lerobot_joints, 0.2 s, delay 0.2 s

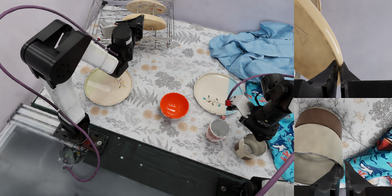R joints 13 79 51 -63 -1 -57, 192 -289 77, -2 1 -100, 94 -34 -2, 5. L joints -15 99 36 65 -30 -89, 464 238 210, 96 26 5, -5 -1 100, 3. Camera -124 1 697, 46 16 -87, 34 -94 0
{"right_j1.pos": 12.7, "right_j2.pos": 79.4, "right_j3.pos": 50.8, "right_j4.pos": -62.9, "right_j5.pos": -1.3, "right_j6.pos": -57.4, "right_grip.pos": 6, "left_j1.pos": -15.0, "left_j2.pos": 98.7, "left_j3.pos": 36.3, "left_j4.pos": 65.4, "left_j5.pos": -29.7, "left_j6.pos": -88.9, "left_grip.pos": 4}

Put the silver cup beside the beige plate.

{"right_j1.pos": 12.7, "right_j2.pos": 77.9, "right_j3.pos": 60.5, "right_j4.pos": -75.4, "right_j5.pos": -1.3, "right_j6.pos": -57.4, "right_grip.pos": 0, "left_j1.pos": -13.4, "left_j2.pos": 110.1, "left_j3.pos": 36.4, "left_j4.pos": 76.6, "left_j5.pos": -28.7, "left_j6.pos": -88.5, "left_grip.pos": 0}
